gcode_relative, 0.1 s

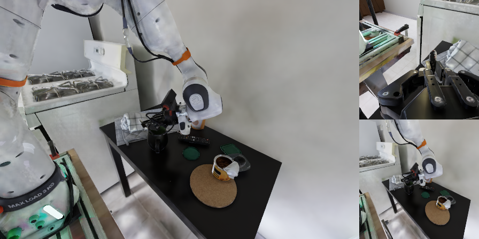R 381 41 153, -55 74 -39, 80 59 0, 13. Camera 107 -432 510, 62 58 -53, 70 -71 3

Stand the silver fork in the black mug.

G91 G1 X-0.4 Y0.2 Z-0.5 A0.0 B0.0 C0.0 S3.8
